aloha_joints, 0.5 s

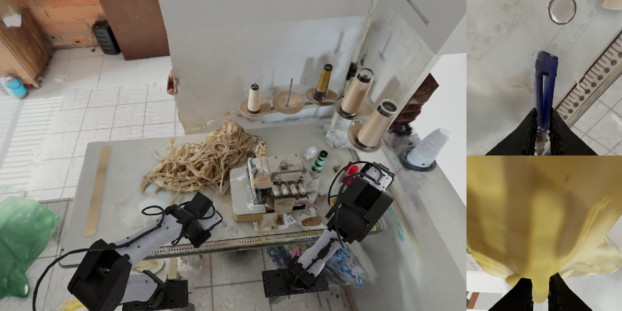R joints -49 111 73 -64 14 -51, 165 -480 41, -31 -1 -95, 5 -100 -1, 12. L joints -40 79 40 -41 2 15, 179 73 39, 10 -13 -99, -82 -57 0, 13. Camera -111 -36 990, 54 -3 -84, -10 -99 -2
[-0.692, 1.387, 0.702, -0.720, 0.033, 0.260, 0.14, -0.853, 1.930, 1.279, -1.111, 0.237, -0.898, 0.13]

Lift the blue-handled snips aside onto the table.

[-0.375, 1.240, 0.705, -0.887, 0.064, 0.440, 0.00, -0.874, 1.944, 1.334, -1.195, 0.188, -0.701, 0.00]
